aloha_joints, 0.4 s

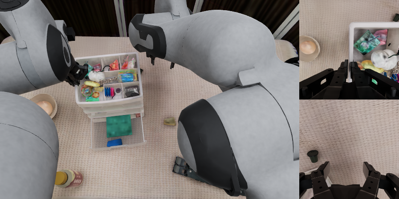R joints 24 32 -9 -103 10 127 -22, 594 -66 97, -14 2 -99, -22 -97 1, 64. L joints 61 -28 -63 -142 -30 125 -33, 442 222 232, 1 0 -100, 14 -99 1, 5. Camera 147 -21 841, 36 1 -93, 2 -100 0
[1.066, -0.482, -1.093, -2.484, -0.531, 2.181, -0.584, 0.06, 0.422, 0.558, -0.149, -1.798, 0.169, 2.217, -0.383, 0.75]

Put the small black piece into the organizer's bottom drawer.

[1.066, -0.482, -1.093, -2.484, -0.531, 2.181, -0.584, 0.00, 0.395, 0.814, -0.038, -1.382, 0.198, 1.962, -0.273, 0.75]
